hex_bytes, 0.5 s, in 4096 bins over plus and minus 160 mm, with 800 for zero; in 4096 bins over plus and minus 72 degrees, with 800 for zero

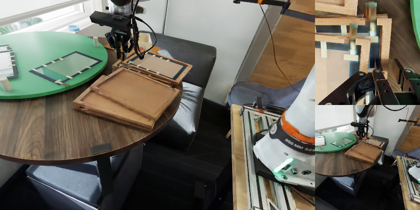R -111 346 702, 1 100 0, -93 1 36, 23. Camera 391, 8 65 76, 99 -12 0

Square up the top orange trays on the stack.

8018017FC800800800BC0
